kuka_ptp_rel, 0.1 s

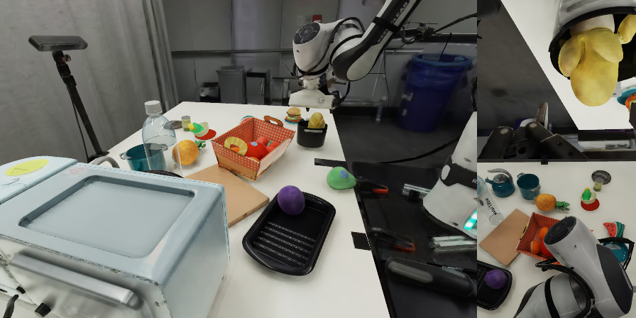R joints -35 1 1 -144 -59 136 121, 331 -347 138, -23 -57 -79, 95 -29 -7, 82. Camera 412 573 434, 22 -84 -50, -97 -24 -3

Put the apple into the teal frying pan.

PTP_REL {A1 1.67, A2 -0.39, A3 1.09, A4 1.52, A5 5.08, A6 -1.83, A7 -1.88}
GRIP(88.2)
